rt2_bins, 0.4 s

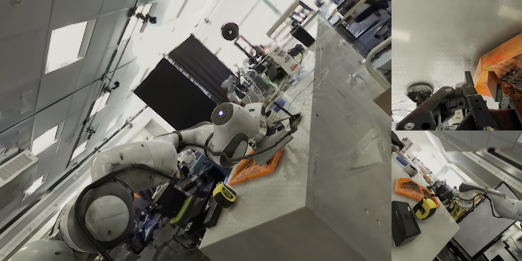R 843 103 23, 55 40 -73, -59 81 0, 26. Camera 229 -534 345, 55 83 -7, 52 -41 -75

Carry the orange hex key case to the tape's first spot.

0 128 128 128 128 128 128 178
